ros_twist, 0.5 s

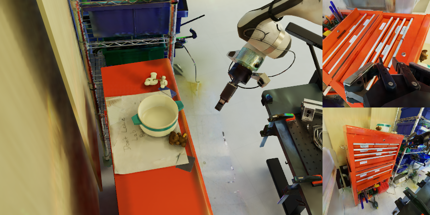R 591 -100 244, 61 59 -53, 23 51 83, 31. Camera 877 632 1296, -7 -58 -81, -99 11 0

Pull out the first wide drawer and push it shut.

twist: {linear: {x: 0.079, y: -0.030, z: -0.075}, angular: {x: 0.41, y: -0.19, z: -0.24}}
gripper: {position: 0.031}
